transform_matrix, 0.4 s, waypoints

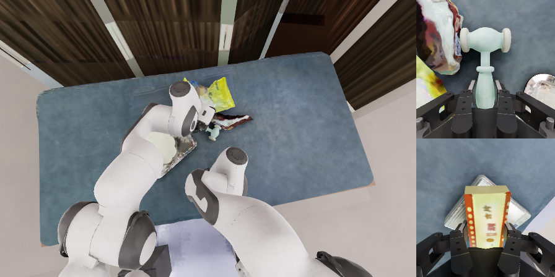R 322 -112 43, -25 30 -92, -93 -35 14, 49. L 612 -131 26, -12 -15 -98, -79 61 0, 27. Camera 322 -104 1009, 22 -5 -97, -20 -98 0
right matrix: 0.282 -0.926 -0.251 0.322 -0.885 -0.352 0.303 -0.112 -0.369 0.136 -0.919 0.043; gripper: 0.049
left matrix: -0.602 -0.790 -0.118 0.612 -0.775 0.613 -0.152 -0.131 0.192 0.001 -0.981 0.026; gripper: 0.027

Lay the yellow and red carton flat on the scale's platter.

right matrix: 0.272 -0.928 -0.255 0.321 -0.887 -0.344 0.307 -0.112 -0.373 0.142 -0.917 0.044; gripper: 0.085
left matrix: -0.562 -0.817 -0.129 0.600 -0.804 0.576 -0.150 -0.122 0.197 0.019 -0.980 0.065; gripper: 0.000
